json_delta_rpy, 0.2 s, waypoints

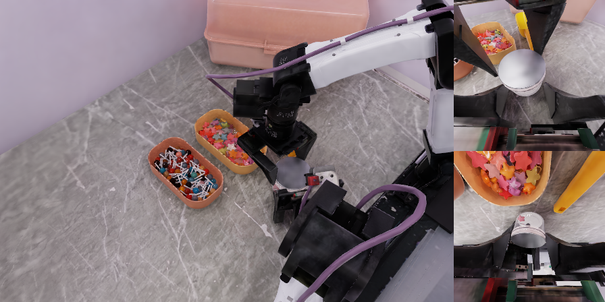R 229 -49 64, 0 1 -100, -5 -100 -1, 85. L 186 -44 21, 84 -51 -18, -52 -85 -1, 85. Camera -4 345 742, 42 -40 -81, -68 -73 0

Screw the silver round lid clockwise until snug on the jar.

{"right": {"position": {"x": -0.2, "y": -1.6, "z": 0.7}, "rotation": {"roll": -0.2, "pitch": -0.1, "yaw": -0.3}}, "left": {"position": {"x": -0.1, "y": -0.2, "z": 0.2}, "rotation": {"roll": -0.1, "pitch": 0.0, "yaw": -0.1}}}
